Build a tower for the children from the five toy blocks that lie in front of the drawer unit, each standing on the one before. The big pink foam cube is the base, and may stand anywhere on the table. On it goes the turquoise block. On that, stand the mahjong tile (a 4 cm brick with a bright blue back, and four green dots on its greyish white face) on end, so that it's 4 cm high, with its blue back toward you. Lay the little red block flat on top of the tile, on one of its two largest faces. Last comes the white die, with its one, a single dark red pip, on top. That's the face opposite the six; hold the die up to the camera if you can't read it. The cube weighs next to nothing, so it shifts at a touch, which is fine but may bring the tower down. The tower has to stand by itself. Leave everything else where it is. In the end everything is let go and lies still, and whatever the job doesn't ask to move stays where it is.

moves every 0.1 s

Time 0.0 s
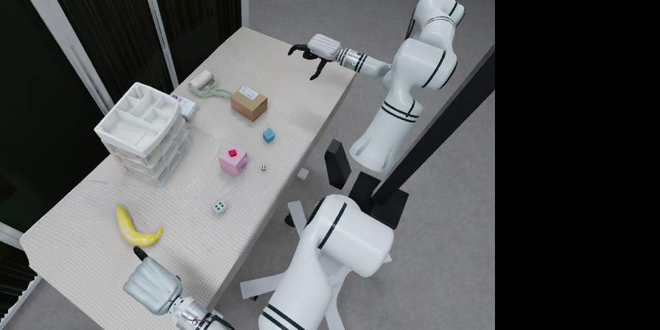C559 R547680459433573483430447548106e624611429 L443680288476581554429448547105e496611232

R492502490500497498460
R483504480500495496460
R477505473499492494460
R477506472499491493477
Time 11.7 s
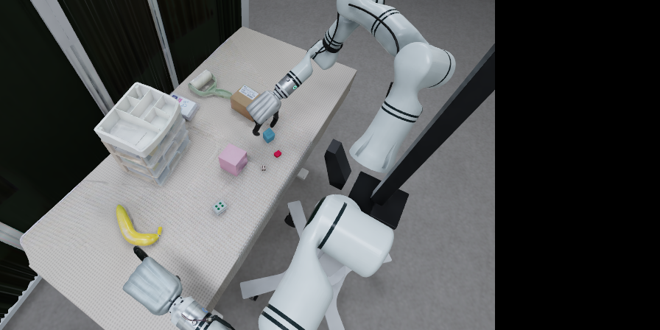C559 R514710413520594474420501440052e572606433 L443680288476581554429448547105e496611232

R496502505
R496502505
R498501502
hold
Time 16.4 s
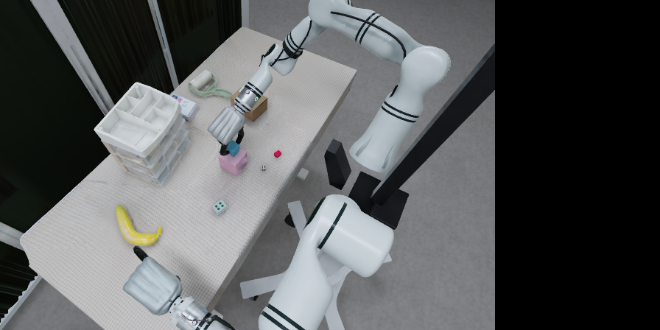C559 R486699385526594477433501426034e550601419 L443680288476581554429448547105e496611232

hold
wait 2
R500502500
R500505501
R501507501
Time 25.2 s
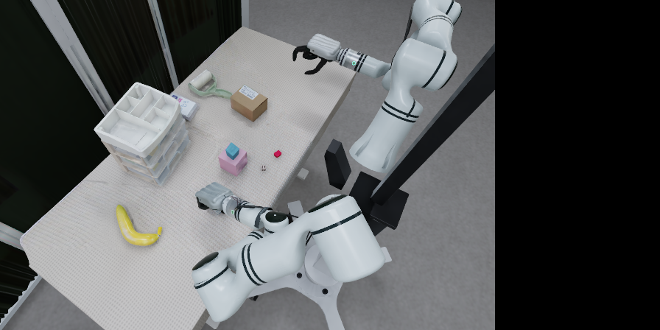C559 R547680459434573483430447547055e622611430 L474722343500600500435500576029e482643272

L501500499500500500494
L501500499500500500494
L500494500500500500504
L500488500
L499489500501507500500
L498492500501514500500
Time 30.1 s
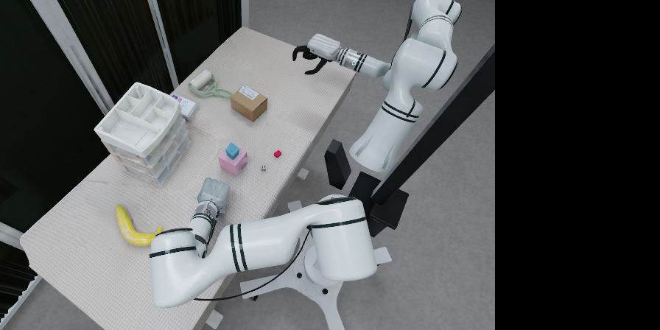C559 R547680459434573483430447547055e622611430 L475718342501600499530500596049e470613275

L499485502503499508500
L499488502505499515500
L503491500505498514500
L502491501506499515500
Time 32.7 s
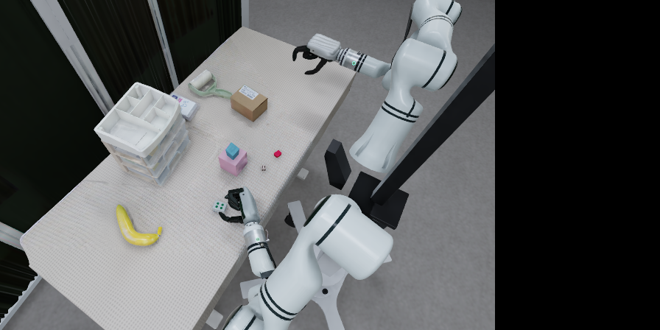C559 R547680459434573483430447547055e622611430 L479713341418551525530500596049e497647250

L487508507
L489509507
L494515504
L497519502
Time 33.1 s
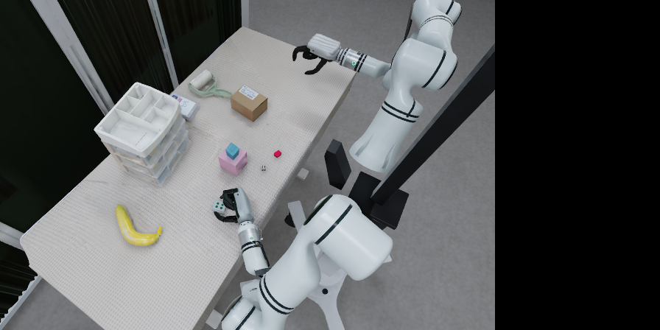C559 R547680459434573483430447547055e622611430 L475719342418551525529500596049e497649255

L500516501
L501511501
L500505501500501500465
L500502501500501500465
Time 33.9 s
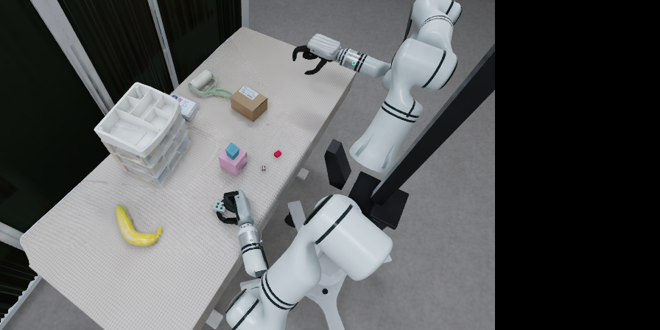C559 R547680459434573483430447547055e622611430 L475723343418551526530500595030e498652257

L500494500501500500504
L500488500
L498479501497500492500
L495473501495500484500
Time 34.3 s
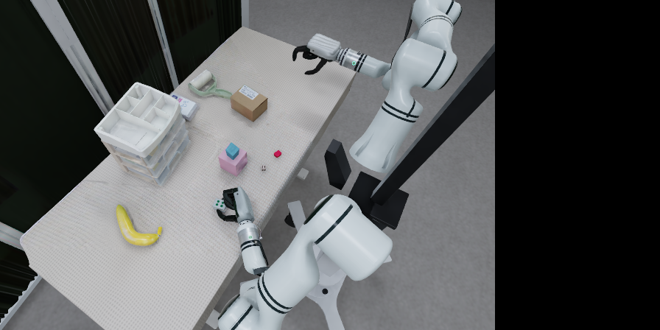C559 R547680459434573483430447547055e622611430 L476717343422558525530500595030e494646254

L491469504494501482500
L490473506493501482500
L491474510494501482500
L493475513494502482500
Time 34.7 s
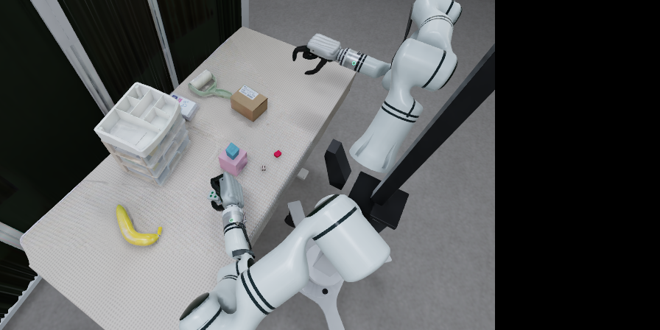C559 R547680459434573483430447547055e622611430 L473707346442579520531499595030e481626254

L497477517493502483500
L500479520493502484500
L504482522494501483500
L503485523494501483500
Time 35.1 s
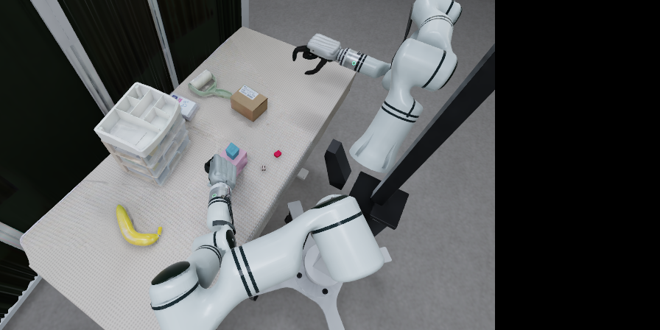C559 R547680459434573483430447547055e622611430 L474700354467593512532499595030e473610263

L505486524493502483500
L503487524493503485500
L504488524493503486500
L504491523493503486500
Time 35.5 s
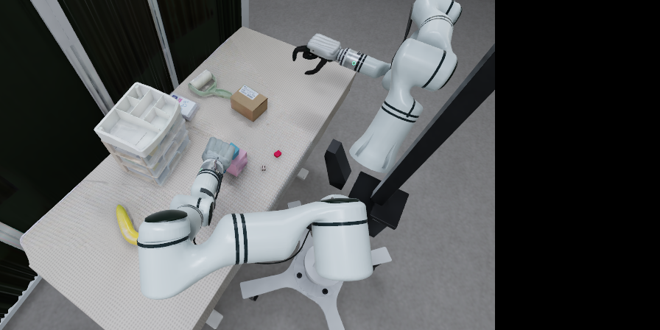C559 R547680459434573483430447547055e622611430 L478695364495600503533499594030e469598279

L504490524494503486500
L504491523494503486500
L506493523493503485500
L507494523493503485500
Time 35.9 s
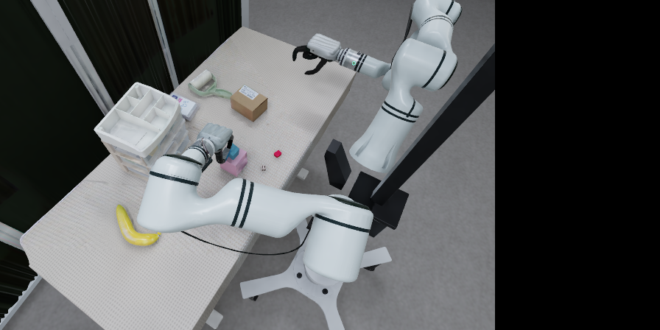C559 R547680459434573483430447547055e622611430 L481691374520598493534500594030e471593298

L503497514497503492500
L503498512498503494500
L505497512495501490500
L505496515497502491500
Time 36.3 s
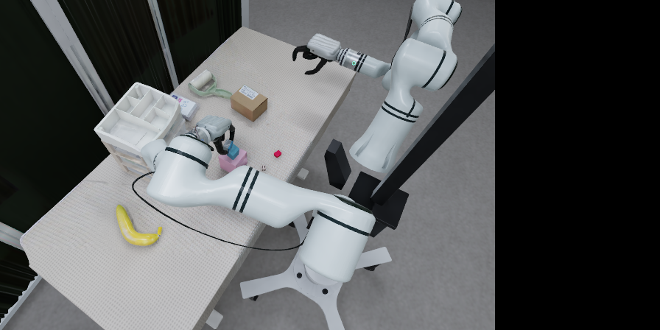C559 R547680459434573483430447547055e622611430 L483689380533593488536500593030e474596308

L503499509498502495500
L503502507498501495500
L503502507498501495500
L503504506498501495500
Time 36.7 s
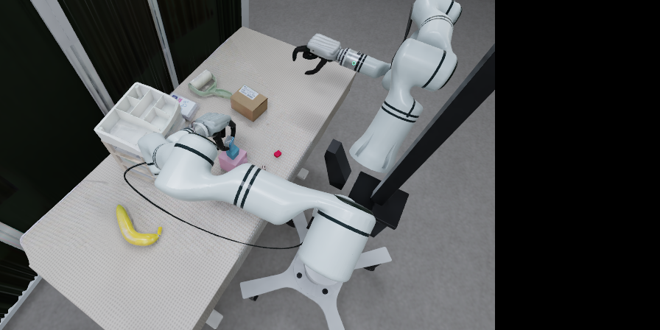C559 R547680459434573483430447547055e622611430 L484689383541590484536500593030e475601312

L503503506498501495500
L502503506498501496500
L502503506498501496500
L502503504499501497500
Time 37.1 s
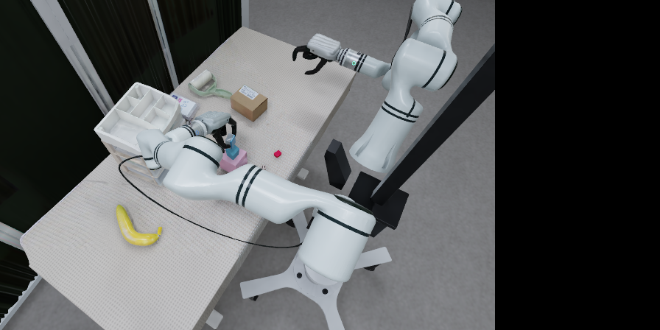C559 R547680459434573483430447547055e622611430 L485690385547587482537500593030e477607316

L501502502
hold
hold
hold
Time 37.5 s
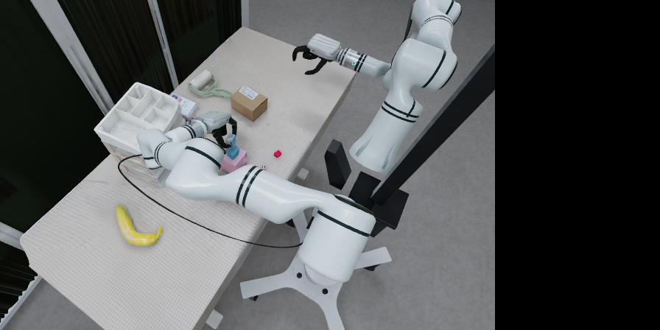C559 R547680459434573483430447547055e622611430 L485691386547586481537500593030e477609316

hold
L501503499
L501506498
L501507498
L500507499
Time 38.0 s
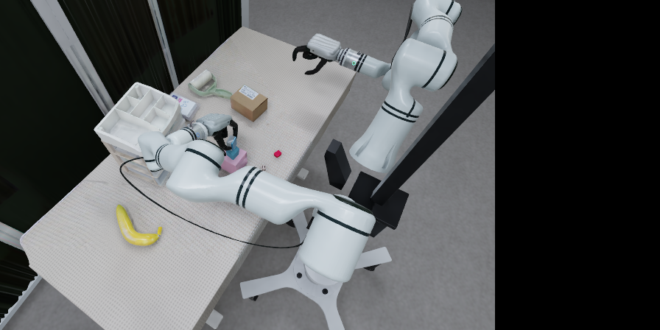C559 R547680459434573483430447547055e622611430 L486693385547586481537500593030e477610316

L500507500
L500504500
L500504500
L499505500
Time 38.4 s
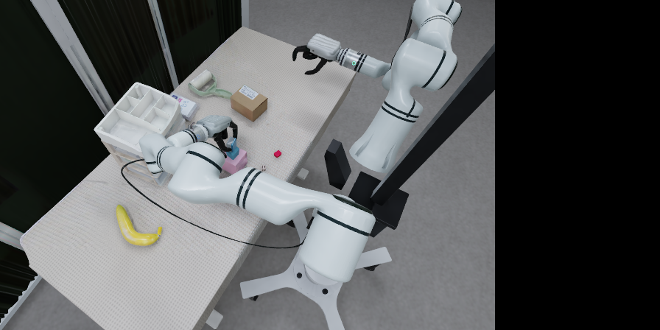C559 R547680459434573483430447547055e622611430 L486695385547586481537500593030e477612316

L500505500
L500503500
L500502500500500500532
L500501500500500500532
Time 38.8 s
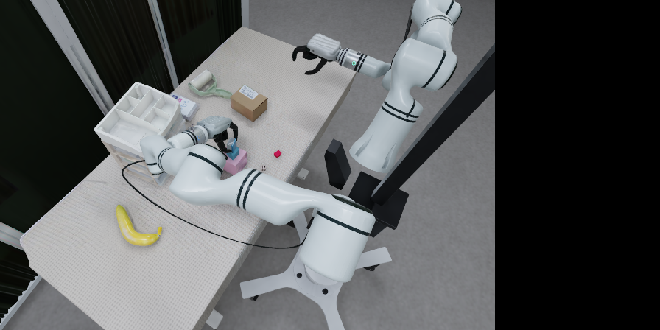C559 R547680459434573483430447547056e622611430 L486696385547586481537500593041e478614316

L500500500500500500519
L500500500500500500506
hold
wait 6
L500493500
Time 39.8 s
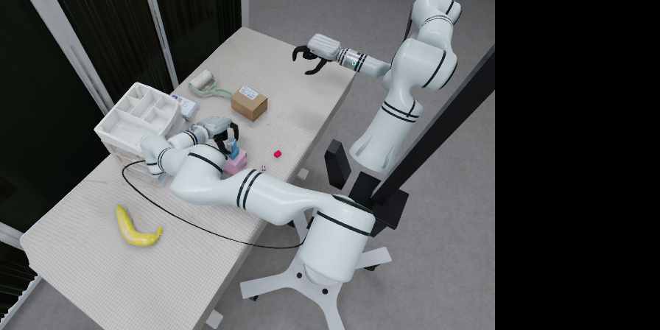C559 R547680459434573483430447547056e622611430 L486696385547586481537500593049e478613316

L500487500
L499479501
L499475501
L510479499502504505500
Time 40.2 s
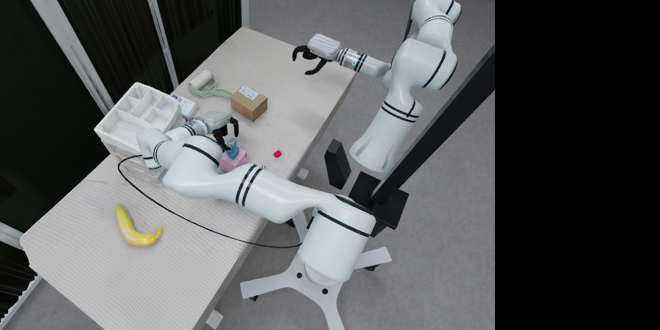C559 R547680459434573483430447547056e622611430 L486688384545587481539500592049e477605315

L522486497504509509500
L533497494504510508486
L534506494505510508486
L528508494503507505500
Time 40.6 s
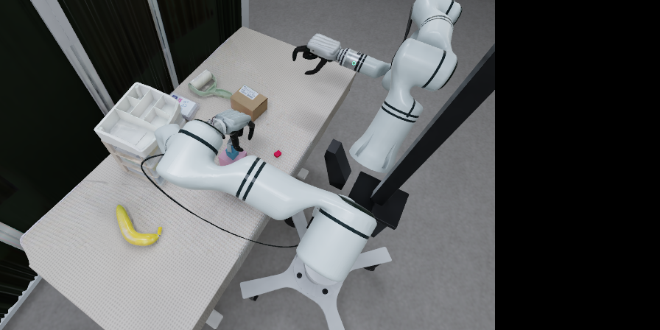C559 R547680459434573483430447547056e622611430 L498689382531593481552500586041e477595315

L528508497504507505500
L529512497505508508500
L528510496504507505500
L525513501504507505500
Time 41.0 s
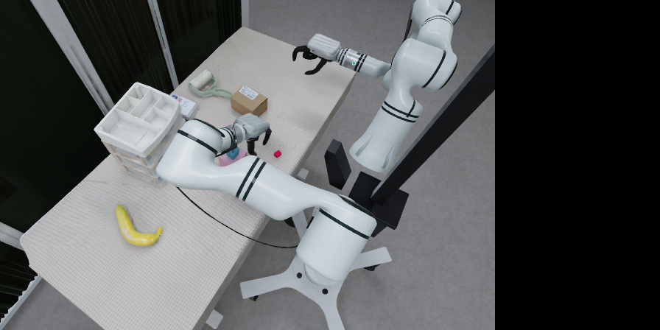C559 R547680459434573483430447547056e622611430 L508693381519597485561500579041e477595315

L526519505506509507500
L526517504504508504500
L515518511504507504500
L506520517506507506500
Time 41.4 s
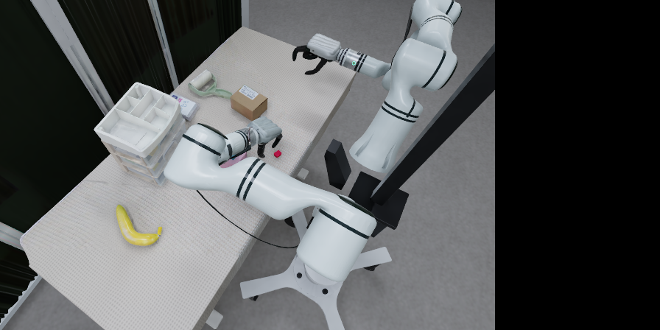C559 R547680459434573483430447547056e622611430 L515701384509599491570500571041e478601318

L505520517506507505500
L504512511503505503500
L502511508503504502500
L501512506503503502500
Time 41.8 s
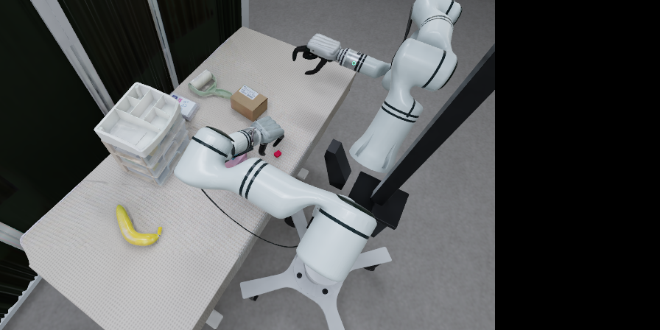C559 R547680459434573483430447547056e622611430 L516707389504600496575500567041e480608321

L501513503502503502500
L501509503501503502500
L500508503501502501500
L500507503502502501500
